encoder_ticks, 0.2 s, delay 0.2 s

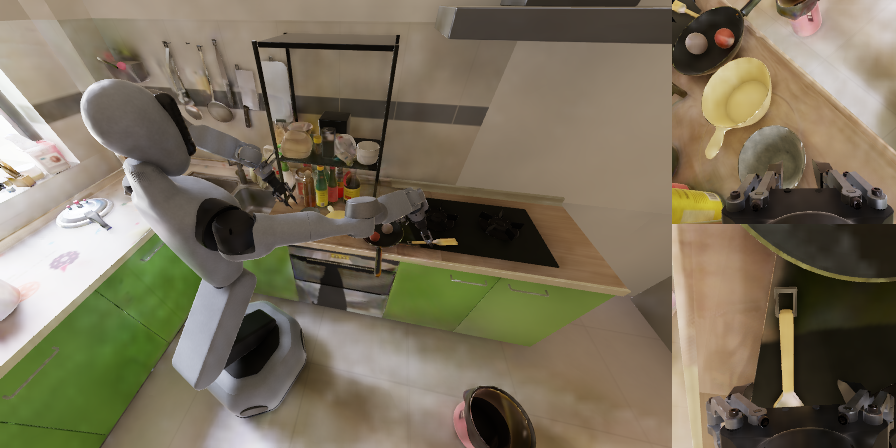R joints -158 -48 99 33 -29 24 -51, 668 -642 17, 28 -43 -86, 84 55 0, 90. L joints 128 45 -86 -114 -50 19 27, 426 -9 135, 15 -56 -82, -91 24 -33, 32. Camera -219 -652 861, 61 38 -69, 52 -85 0
249,1497,3177,2419,1719,2318,1473,90,3506,2558,1072,750,1482,2264,2357,32

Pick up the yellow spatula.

257,1491,3136,2415,1749,2313,1485,90,3506,2558,1072,750,1482,2264,2357,32
